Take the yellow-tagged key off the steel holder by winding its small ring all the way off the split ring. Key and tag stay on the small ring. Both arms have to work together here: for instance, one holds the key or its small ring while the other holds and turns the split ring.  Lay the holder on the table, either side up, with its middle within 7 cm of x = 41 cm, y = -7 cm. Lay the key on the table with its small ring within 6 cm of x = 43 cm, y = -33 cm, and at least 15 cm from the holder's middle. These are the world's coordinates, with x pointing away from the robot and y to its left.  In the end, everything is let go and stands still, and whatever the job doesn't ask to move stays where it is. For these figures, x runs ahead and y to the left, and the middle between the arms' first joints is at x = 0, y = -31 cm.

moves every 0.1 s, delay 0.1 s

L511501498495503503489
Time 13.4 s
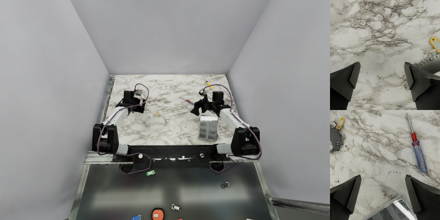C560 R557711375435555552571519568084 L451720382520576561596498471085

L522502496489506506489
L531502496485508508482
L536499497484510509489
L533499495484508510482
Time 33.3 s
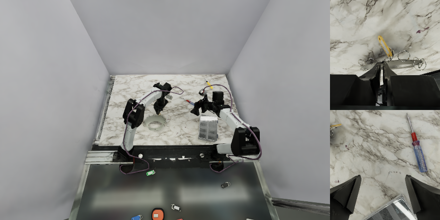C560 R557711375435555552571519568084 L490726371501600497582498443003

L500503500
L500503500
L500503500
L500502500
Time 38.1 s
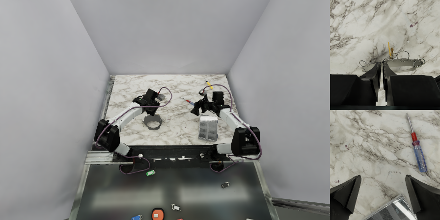C560 R557711375435555552571519568084 L483713365532587538579497439003

L498477513518505486498
L498476514518505487498
L499476514519505487498
L498479515519505487498
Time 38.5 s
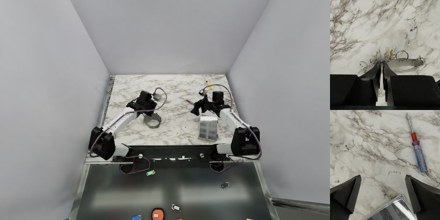C560 R557711375435555552571519568084 L481710366541579547578497437003

L496482517518505487498
L495483519518505487498
L495483521518505487498
L496483520519505487498
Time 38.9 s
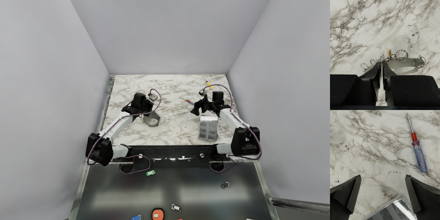C560 R557711375435555552571519568084 L478709368548570554577496437003

L496482519520506487498
L496480519520506487498
L495479519521506487498
L496478519521506488498
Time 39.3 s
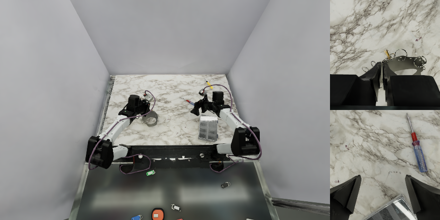C560 R557711375435555552571519568084 L475710371554559559576494436003

L497478517520506489498
L499477515519506491498
L499477514518506491498
L498478513518506492498
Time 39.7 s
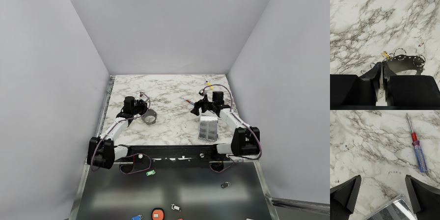C560 R557711375435555552571519568084 L472709374560549564575493434003

L496480513518505492498
L498481511515505494498
L500482509513504496498
L502483507510504497498
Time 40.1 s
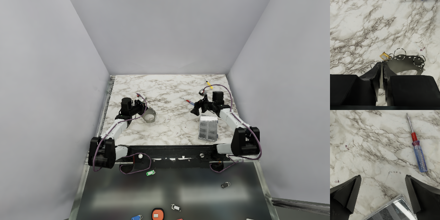C560 R557711375435555552571519568084 L471708376563540566574494433003

L501486506509503498498
L501488505507503498498
L500489505507502498498
L500491504506502499498
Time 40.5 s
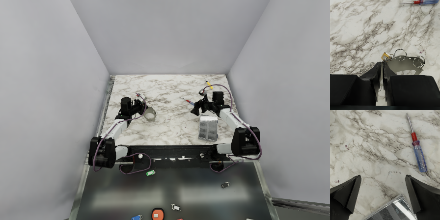C560 R557711375435555552571519568084 L472706377565537566573496431003

L500494503505501500498
L500497501
hold
hold
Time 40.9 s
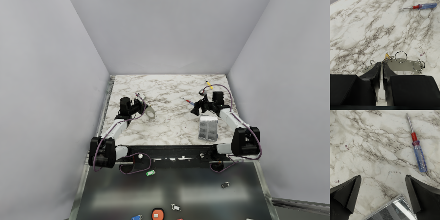C560 R557711375435555552571519568084 L472704378566533567572498430003

hold
hold
hold
hold
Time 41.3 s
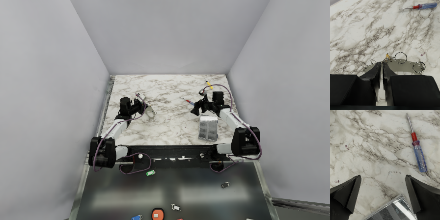C560 R557711375435555552571519568084 L472704378566533567571499430003

hold
hold
hold
hold
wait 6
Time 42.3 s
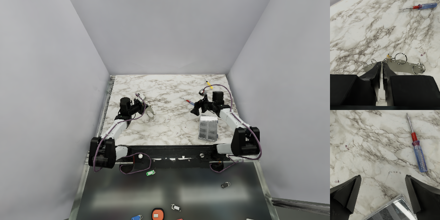C560 R557711375435555552571519568084 L472703378566532567572499430003

hold
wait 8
R492502499501497501500 L497501495496500502498
R483504499503494503500 L494501490493499505498
R476506499504492504493 L492501486490499507498
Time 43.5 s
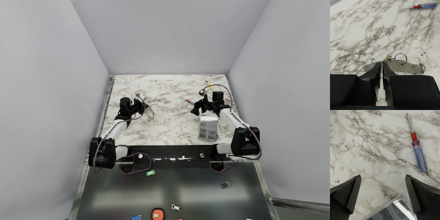C560 R557711375435555552570519568084 L471703377566533567572499430003

R471507498505490505493 L490503484488498509498
R470505499506490506491 L490504483488498510498
R470502501507490507500 L489505482487498510498
R469502501507489507494 L489505481487498511498
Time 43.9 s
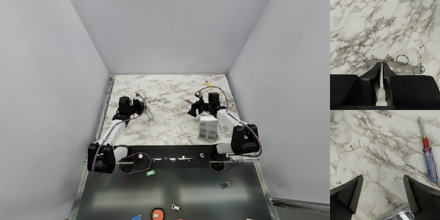C560 R551714373430553548565519574077 L469703374562542566573499432003

R469502501507489507500 L489506481487498511498
R469502500507489507494 L489506481487499511498
R469501500507489508500 L491505480487499511498
R469501500507489508494 L492504480487500510498
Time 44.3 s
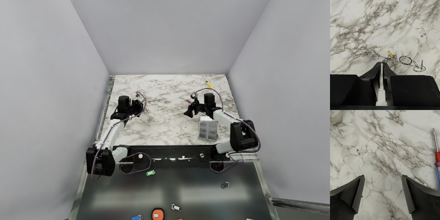C560 R542716373423547543555517581069 L465704369555556562576498434003

R469501500507489508500 L493503480487500510498
R469501499507489508494 L495506485490500508498
R469500499507489508500 L499509491494501505498
R469500498507489508493 L502511497497501503498
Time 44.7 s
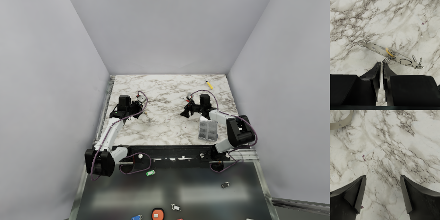C560 R534718373417541537546516587063 L462705364549566556577498436003

R469500498507489507500 L504513499
R469500498507489507494 L507513503501501499498
R470500498507489507500 L510511508504501496498
R470498499508489508494 L512506514508501493498
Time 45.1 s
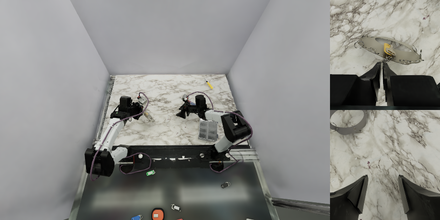C560 R525721372412536530537514592056 L462709362548569554577498436003

R469496500508489508500 L515499519511501491498
R468494501509488509493 L517496521513501490498
R468493502509488509500 L519494521513502489498
R467491504510488509494 L521493521513502489498
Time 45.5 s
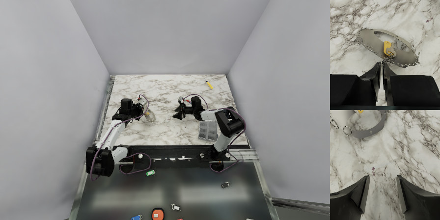C560 R518724370408532522527513595049 L463712365549564559577499436002

R467490504510489509500 L522493522512503489498
R475488503508491507500 L519492518510503490498
R477489503508492507500 L518493517509503491498
R480489503507493507500 L517492515508503491498
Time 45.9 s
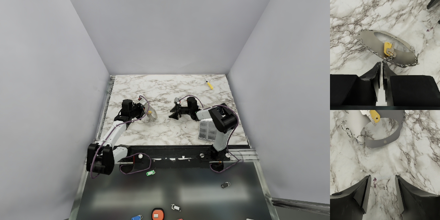C560 R510726370405526515518509598045 L466714368552557563577500436002

R479491503507492507500 L517493514508503492498
R483492501505494505500 L515494511506503493498
R484491501505494505493 L515493509506503493498
R486490502505495505493 L514493509506502493498
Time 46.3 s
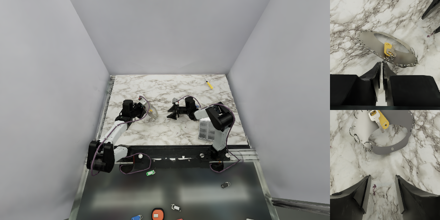C560 R506726370403523511513507599044 L467714371554553565577500436002

R485492502505495505494 L514495508506503494498
R485494501504495504500 L514496508505503494498
R485494501504494504500 L514495509505503494498
R486493502504495504500 L514494508505502494498
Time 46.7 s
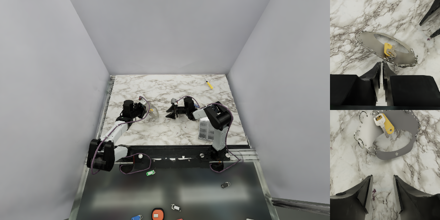C560 R504726370403521509510505599038 L468714372555550567577500436002

R489492502504496504500 L513493506505503494498
R492493501503497504500 L511493505504503495498
R494492501503497503500 L509493505504502496498
R494493501503498503500 L509494504503502496498
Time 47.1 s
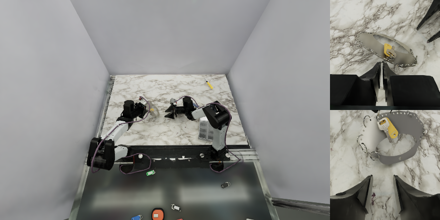C560 R502726370402520506507504600038 L470714373556548567577500436002

R495493501502498502500 L509494504503502496498
R495493502502498502500 L508495503502502496498
R495494501502498502500 L506496501501502497498
R497496501 L504497500
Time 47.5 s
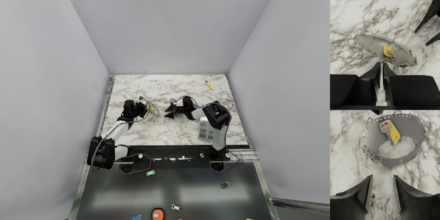C560 R501725371402518506506503600038 L471713374558545568576499435002

L502499500
hold
hold
hold
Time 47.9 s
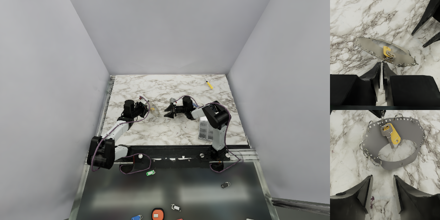C560 R500724371402517505505502600038 L472713374559544567576498435002

hold
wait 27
L499496499
L498493498500500501498
L497490497
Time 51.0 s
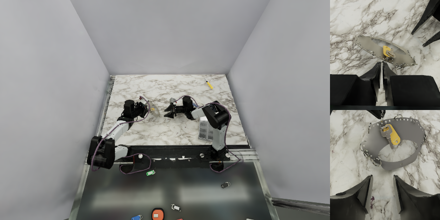C560 R500724371402517505505502600038 L472713374559545567576497435002

L496484498500500501498
L496479500
L497478501502500502498
L497480499
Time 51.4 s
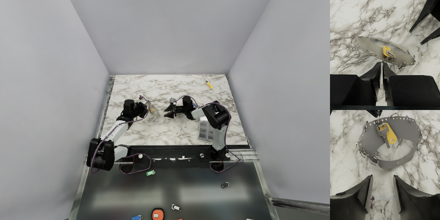C560 R500724371402517505505502600038 L472712372559547565576496435002

L496482498
L494482497501500502498
L492481496
L490481496501500502498
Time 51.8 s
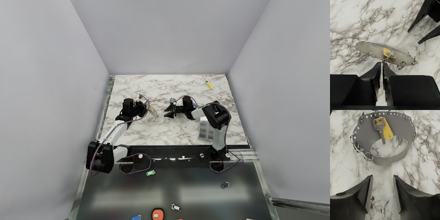C560 R500724371402517505505502600038 L471709371558549565576496435002

L489481495501501502498
L491482494500501502498
L492482493
L493482492500502502498
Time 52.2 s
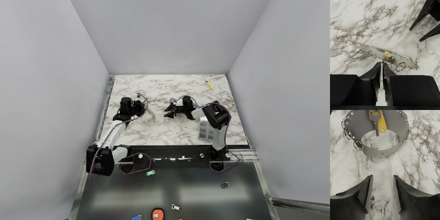C560 R500724371402517505505502600038 L468705370556551565577497436002

L492482492
L495484494501503501498
L498488496501503500498
L500491497501503500498
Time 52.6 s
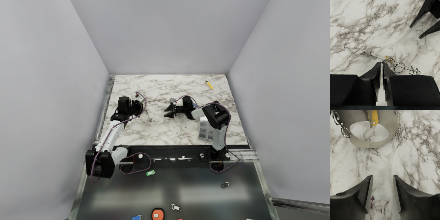C560 R500724371402517505505502600038 L465703368555553564577498436002

L501491499502503499498
L501491500502502499498
L501491500503502499498
L501491500503502499498
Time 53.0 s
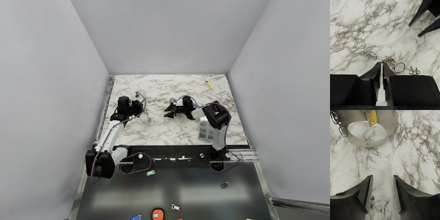C560 R500724371402517505505502600038 L465703368556554563576497435002

L501491501503502499498
L501493501
L501496501
hold
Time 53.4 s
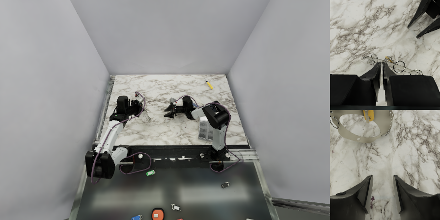C560 R500724371402517505505502600038 L466701368557552563575498434002

hold
hold
hold
hold
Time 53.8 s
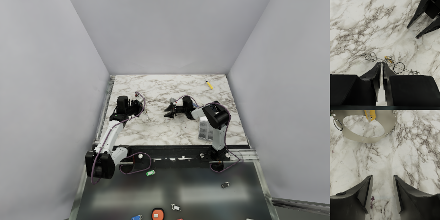C560 R500724371402517505505502600038 L466700368557552563575498434002

hold
hold
hold
hold
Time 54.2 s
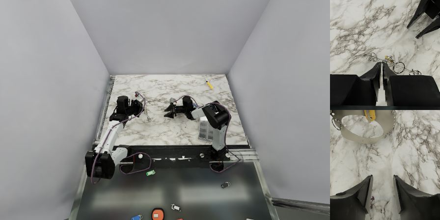C560 R500724371402517505505502600038 L466700368557552563575498434002

hold
hold
hold
hold
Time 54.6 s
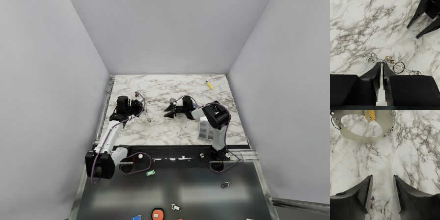C560 R500724371402517505505502600038 L466700368557552563575498434002

hold
hold
hold
hold
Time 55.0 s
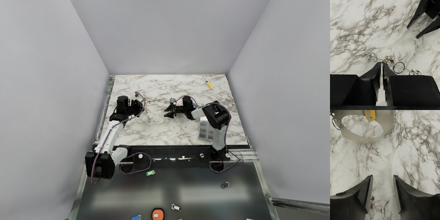C560 R500724371402517505505502600038 L466700368557552563575498434002

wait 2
L501505501
L501509502
L502513502501499499498
L502518501
L504517502
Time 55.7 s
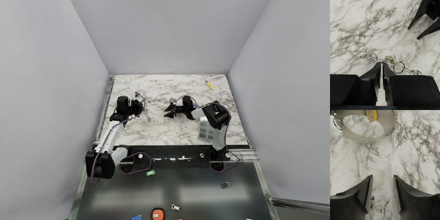C560 R500724371402517505505502600038 L466701368558550564575499434002

L507512504500499499498
L510512505
L512514505499499499498
L512514505
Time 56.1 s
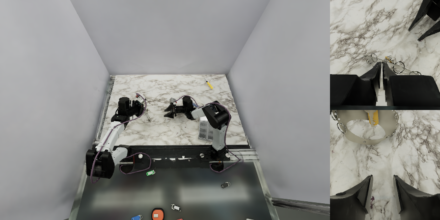C560 R500724371402517505505502600038 L468703370558548566575500433002

L511516504498498499498
L511517504497498499498
L510517503497498499498
L510518503497498499498
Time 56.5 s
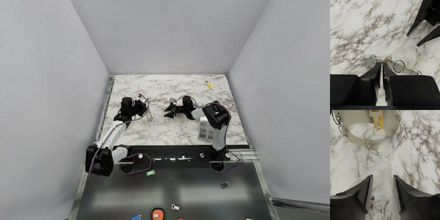C560 R500724371402517505505502600038 L471703372559545566574501433002

L510519502497497499498
L510519502497497499498
L510519502496497499498
L507521502496497500498
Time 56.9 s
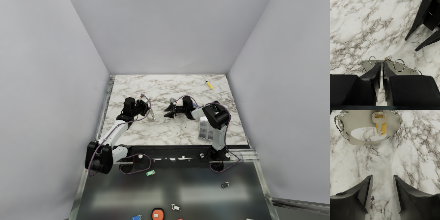C560 R500724371402517505505502600038 L475704373561543567574501432002

L505522501496497500498
L504523500497497500498
L504523499497498499498
L503518499498498499498
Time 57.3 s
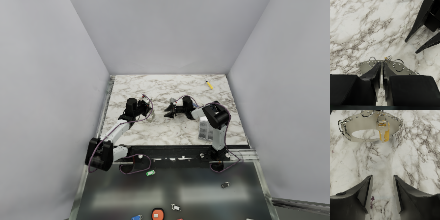C560 R500724371402517505505502600038 L477707374560543567574500433002

L504516500
L505514501
L505514500
L503513499
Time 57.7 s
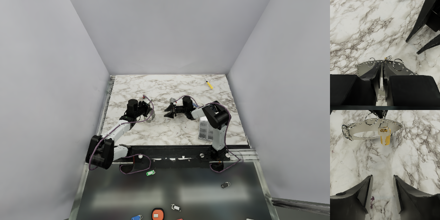C560 R500724371402517505505502600038 L478710375560542568575500433002

L501511498
L501510498
L501511497
L501511497
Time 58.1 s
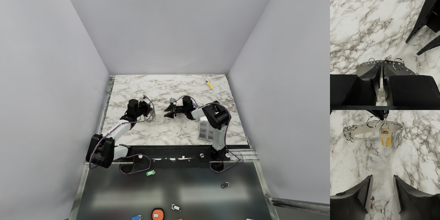C560 R500724371402517505505502600038 L478710376560541568575500434002

L501510497
L500508498
L499503499
hold
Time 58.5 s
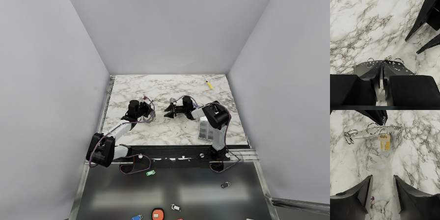C560 R500724371402517505505502600038 L479713375560543568575499434002

hold
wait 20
R492500502500498500500
R484500504500496500500
R477499506500494500492
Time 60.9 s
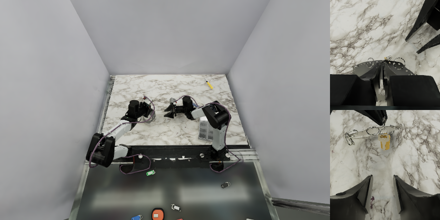C560 R500724371402517504505502600038 L479713375560543568575499434002

R473499506500492500492
R473499504500491500490
R474500503499490500495
R475501501500489500492
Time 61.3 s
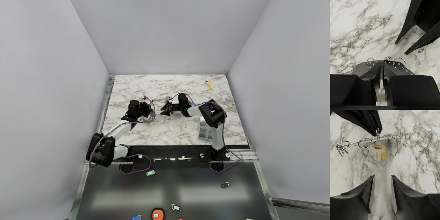C560 R492724374401517500500502600028 L479713375560543568575499434002

R476501500500489500495
R482501498500491500500
R487501495500493500500
R491501494500495500500
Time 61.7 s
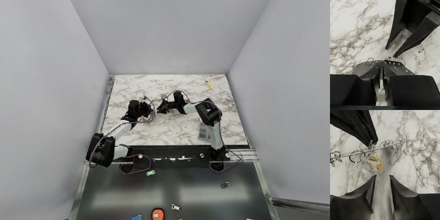C560 R486724376402517493494502600022 L479713375560543568575499434002

R491500494500496500500
R489499495501496501500
R489499496501497501500
R488499497
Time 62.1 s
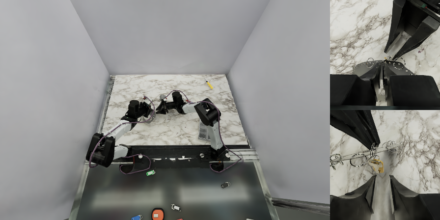C560 R484725375402518491492503600022 L479713375560543568575499434002

R489498498
R488497499
R489497499
R490498499
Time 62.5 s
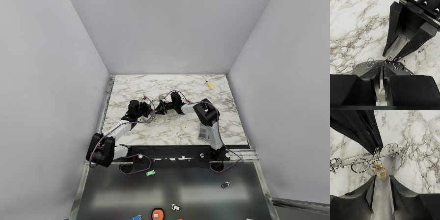C560 R481725374402517489490503599022 L479713375560543568575499434002

R491499499500500500495
R492498499501500501495
R493498500
R494497501
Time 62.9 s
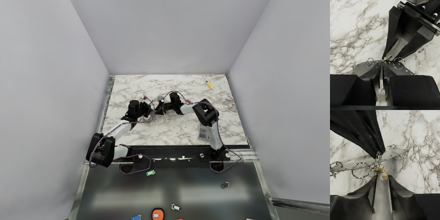C560 R480725373402518489490503599018 L479713375560543568575499434002

R495497502
R496497502
R496497502
R496497502
R496497502
R496496501
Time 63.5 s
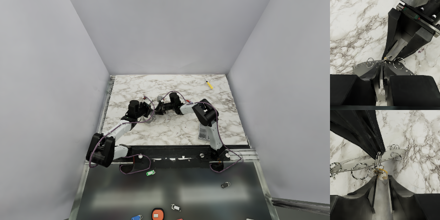C560 R479725373402518489490503599018 L479713375560543568575499434002

R497496501
R499497501
hold
hold
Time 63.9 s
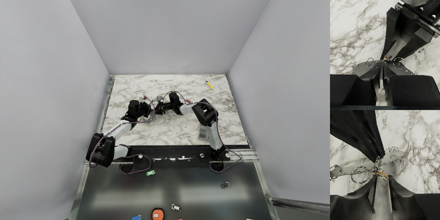C560 R478724373402517489489502599018 L479713375560543568575499434002

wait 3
R504500501
R507500501
R506500501
R505500499
R505500498500500499495
R505500498500500499495
R505500497499500499493
